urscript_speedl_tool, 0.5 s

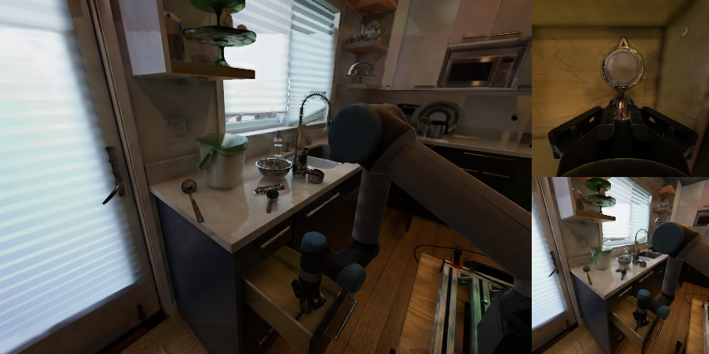R 158 714 535, 0 100 -1, 74 0 -67, 17. Camera 432, 1 37 93, 100 -2 0

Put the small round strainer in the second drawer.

speedl(in_tool([-0.001, -0.002, -0.003, 0.00, 0.00, 0.00]), a=5)
rq_move(134)
